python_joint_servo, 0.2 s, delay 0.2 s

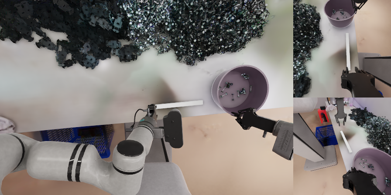R joints -7 64 -103 -76 -73 -74 74, 188 -359 78, 10 50 -86, 98 -20 0, 2. L joints -73 -101 146 101 115 72 -196, 209 -25 94, 2 -21 -98, -100 -8 0, 34. Camera 363 7 628, -17 0 -99, -2 -100 1
right.servo_j([-0.129, 1.122, -1.792, -1.328, -1.278, -1.285, 1.299])
right.gripper.move(0.002)
left.servo_j([-1.272, -1.760, 2.551, 1.766, 2.002, 1.264, -3.416])
left.gripper.move(0.034)

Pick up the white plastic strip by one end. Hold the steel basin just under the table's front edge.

right.servo_j([-0.121, 1.145, -1.804, -1.304, -1.288, -1.276, 1.282])
right.gripper.move(0.000)
left.gripper.move(0.036)
